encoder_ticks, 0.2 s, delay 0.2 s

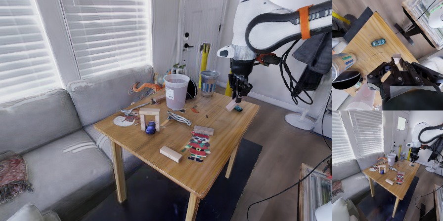R joints -29 -16 18 -127 -1 109 -54, 449 -100 101, -6 -9 -99, -69 72 -2, 24. Camera 339 587 433, 47 -71 -53, -83 -56 1
1720,1869,2250,606,2035,3290,1433,24

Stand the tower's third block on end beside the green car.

1706,1992,2286,730,1800,3155,1425,0
